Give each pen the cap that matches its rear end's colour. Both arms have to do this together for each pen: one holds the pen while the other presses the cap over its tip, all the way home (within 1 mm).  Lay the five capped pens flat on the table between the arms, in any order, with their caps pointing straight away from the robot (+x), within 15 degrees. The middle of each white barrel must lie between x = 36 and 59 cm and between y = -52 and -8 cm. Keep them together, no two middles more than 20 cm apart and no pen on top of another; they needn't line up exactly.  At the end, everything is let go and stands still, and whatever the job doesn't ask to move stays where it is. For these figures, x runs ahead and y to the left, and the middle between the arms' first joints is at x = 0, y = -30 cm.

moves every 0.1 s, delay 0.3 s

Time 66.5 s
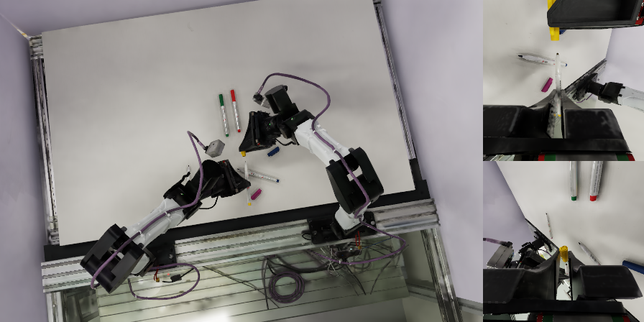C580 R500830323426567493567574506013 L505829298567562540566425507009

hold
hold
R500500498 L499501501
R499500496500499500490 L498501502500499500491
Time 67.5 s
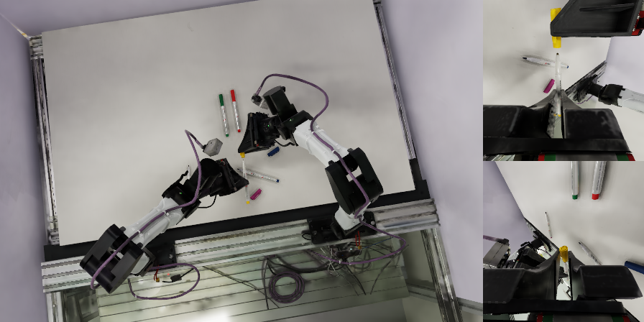C580 R499830322427567492567574508013 L503830300565563541566426508009

L499500502
hold
hold
hold
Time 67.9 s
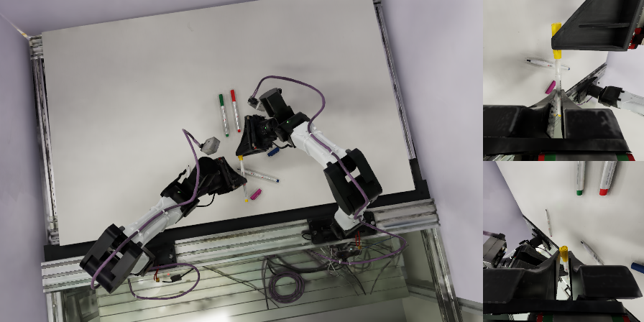C580 R498830320427567490567574509013 L502830301565563542566426509009

hold
R501500499 L499500502500499499491
R500500498 L498500503
R498500494500498500490 L496500506500497500491
R495501491500497500490 L493501509501496500491
R495501490500497500490 L493501510501495500491
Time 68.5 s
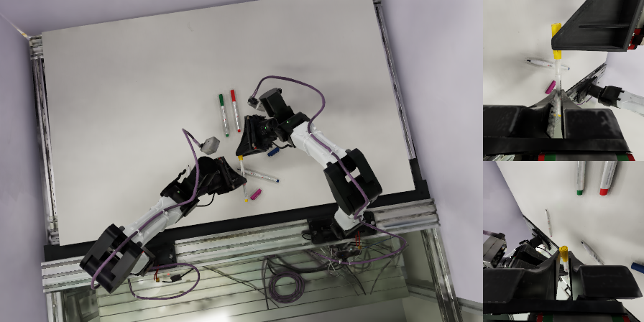C580 R498830320427567490567574509013 L502830301565563542566425509009

R495501490500497500490 L493500510501495500491
R501504476492495498490 L492493524507491500491
R505506461485493496490 L491486538512486499491
R510509443476491494490 L489478557519480499491
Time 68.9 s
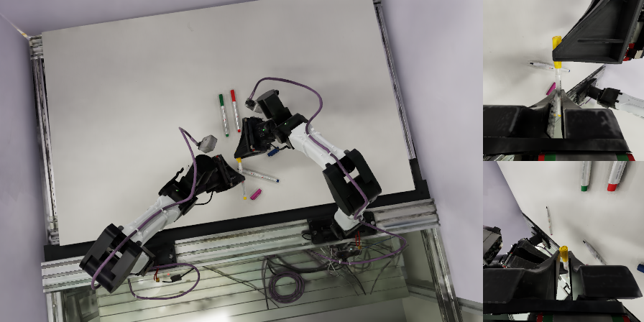C580 R496830318427567488566574511013 L501829303564563543566425511009

R514512423467487493490 L486469576526474499491
R515512422466487493490 L486468577527473498491
R515511421466487494490 L485466578527473498491
R515505422467488494490 L485461577528473497491
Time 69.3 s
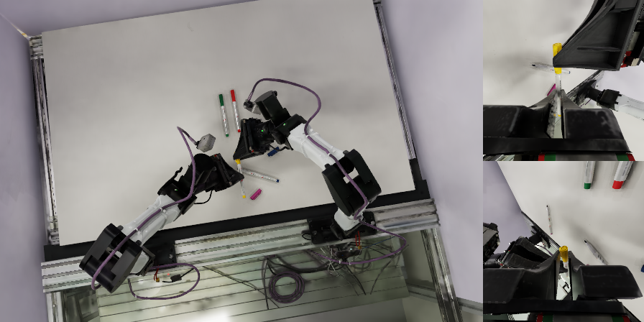C580 R496830317427567487566574511013 L500830304564563544566425512009

R515502422467488495490 L485458577528473497491
R511498443476491496490 L489466557521480497491
R507495463485494497490 L493474536515487498491
R504492483493497499490 L496482517508493498491
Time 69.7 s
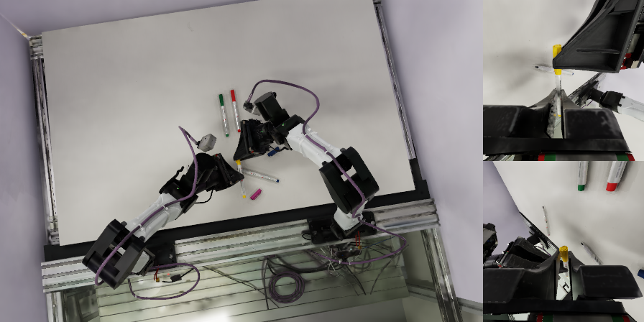C580 R496833317428568487567574511013 L500832304563564543567426513009

R500489502502501501490 L500491498501500498491
R500490501 L499491499
R500492499 L500493500
R501494498 L499494500
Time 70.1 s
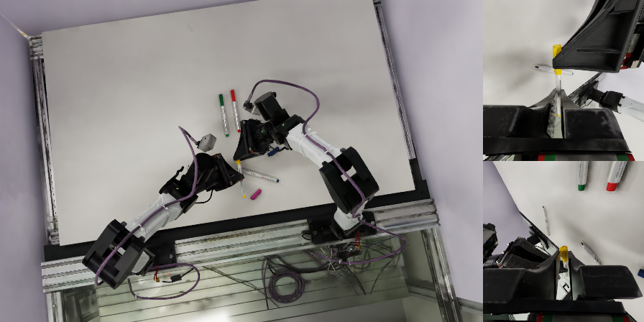C580 R496832317428568487567574511013 L500832304563564544566426512009

R501495498 L499495500
R501495498 L499495500
R501495498 L499495500
R501496498 L500496500
R501498498
R501501498
